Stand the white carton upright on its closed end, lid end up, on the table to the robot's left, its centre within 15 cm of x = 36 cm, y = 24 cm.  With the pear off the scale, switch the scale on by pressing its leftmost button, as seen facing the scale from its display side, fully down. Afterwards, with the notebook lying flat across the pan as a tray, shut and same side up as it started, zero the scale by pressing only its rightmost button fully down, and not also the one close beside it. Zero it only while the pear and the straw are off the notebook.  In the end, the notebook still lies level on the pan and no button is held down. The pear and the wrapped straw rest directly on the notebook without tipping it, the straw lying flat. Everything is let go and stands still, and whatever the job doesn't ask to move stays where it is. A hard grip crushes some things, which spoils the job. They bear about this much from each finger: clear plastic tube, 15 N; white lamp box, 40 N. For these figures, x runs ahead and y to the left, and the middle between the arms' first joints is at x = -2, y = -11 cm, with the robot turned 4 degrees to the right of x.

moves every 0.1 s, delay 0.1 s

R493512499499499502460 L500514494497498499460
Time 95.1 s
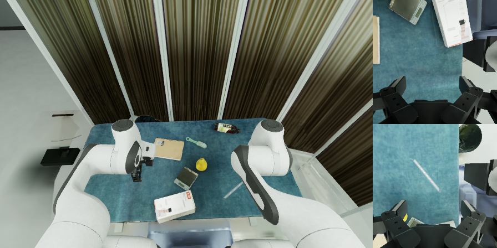C550 R568698335501600499496499400085e565613218 L445699337500600497496497400085e439613221

R485524498497497505460 L501528488494496498460
R478536497496496507460 L501541482491494497460
R480534497496496506460 L502537484492494497460
R475535497496496507460 L503539481490493496460
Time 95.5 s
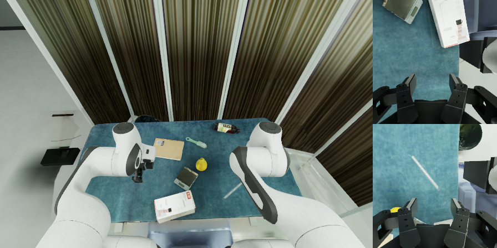C550 R565702334498600497498497400048e565612219 L445704334500600493497493400048e439613222

R469533496496495508460 L504538476489491495460
R462533496496495510472 L505541471488490495473
R470527496497496508486 L504533477490492496487
R469527495496496507500 L504533475490492497500
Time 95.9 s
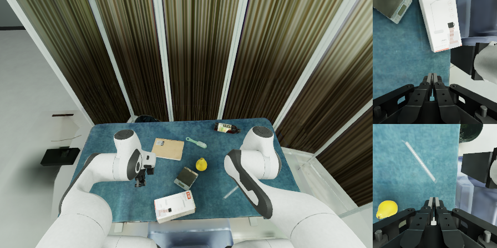C550 R557710333493599493502493400002e567611223 L445714327504599484503484401002e439612224

R466527495496495508500 L504534473489491497500
R461530494496495509500 L504538468488490496500
R469525495497496507500 L504532474490492497499
R468527495497496507499 L503535474490492497499
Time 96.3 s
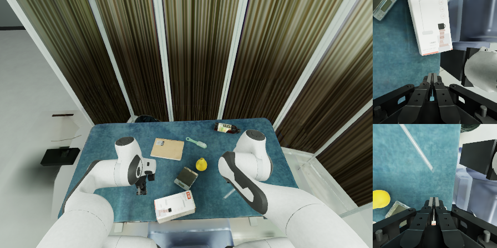C550 R548716331486599489506490401001e568609227 L446722319508597475508475404002e439611226

R466528495496495508499 L504537475489491497499
R461530494496495508499 L504542472488490497499
R469525494497496506499 L503535478490492497499
R469527494497496506499 L503539481490492498499
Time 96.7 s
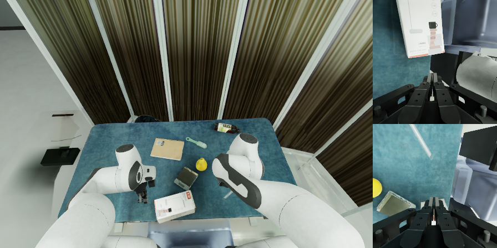C550 R538722330480597486511488401001e569607233 L447731312512594468513466407002e439610229

R467529494497496507499 L503543484490492498499
R462532493496495508499 L503549484489492498499
R471527494497496506499 L502541487490494499499
R471531494497496506499 L502529491492496499499
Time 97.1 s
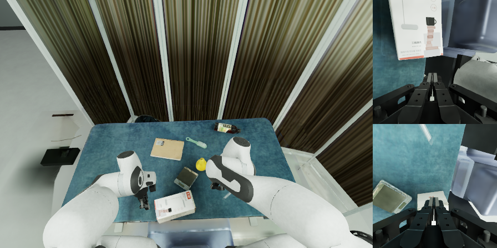C550 R529728328475595483515486402001e569606240 L448741308515591462517460410002e439607238

R470534494497496507499 L502516495495497499499
R469535494497496507499 L503508499497497499499
R476531494497497505499 L503503501498498499499
R482531495497497504499 L503502501
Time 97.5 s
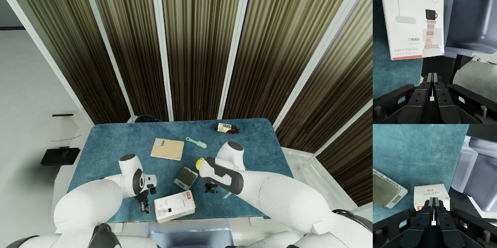C550 R521735327469593479519485403001e567605249 L448746306516590458519456412002e439605247

R486528497498497504499 L503502501
R488526499498498504499 L502503500
R489523500498498504499 L501502500
R490520501498498503499 L500502500
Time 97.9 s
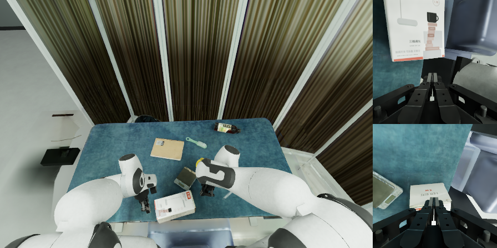C550 R517742325467591477522483404001e564605256 L448746306517589458520455413002e439605247

R491517502499499503499
R492516503
R492515502499499503499
R492515502
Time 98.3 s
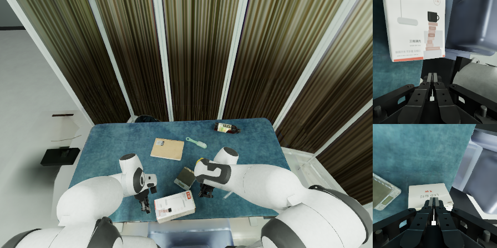C550 R516746325465590475523483404001e562605261 L448747306517589457520454413002e439605250

R493514502
R494512503
R495510502
R495507502
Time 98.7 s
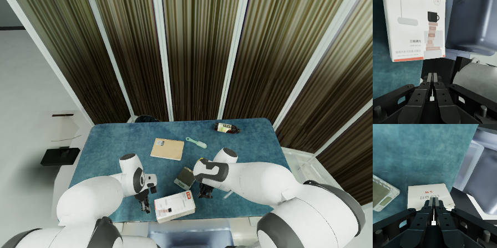C550 R515748325464590475524483405001e561605263 L448747306517589457520454413002e439605250

R496506502
R496506502
R496506502
R497506502
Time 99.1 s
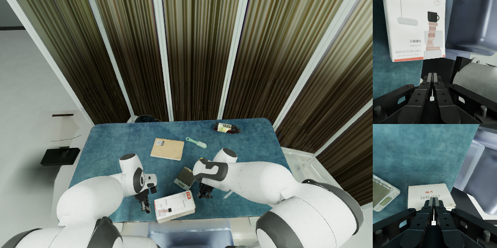C550 R514748325464590475524483405001e560606264 L448747306517589457520454413002e439605250

R498504501
R499503501
hold
hold
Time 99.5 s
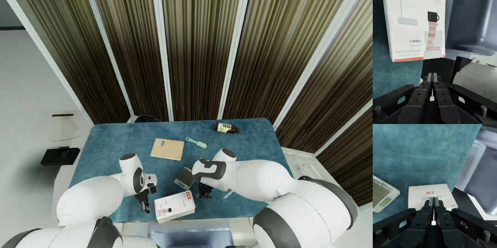C550 R514750325464589474524482405001e559606266 L448747306517589457520454413002e439605250

hold
R500498500
R500498499
R500498499
R500498499
R500498499
R500498499
R501512499 L500508499
R502525498 L500517499
R502534498 L501525498
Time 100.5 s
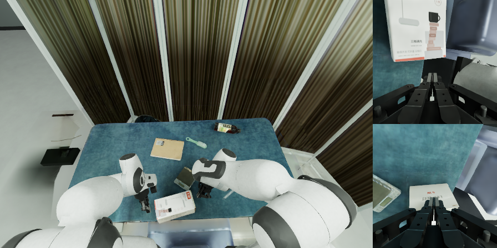C550 R513750326463589475524483404001e559606268 L448747307517589458520455413002e439605250

R503540496 L502532496
R500534495 L505530496497501499499
R495525497 L508526497496501499499
R487514499 L513519499496501500499
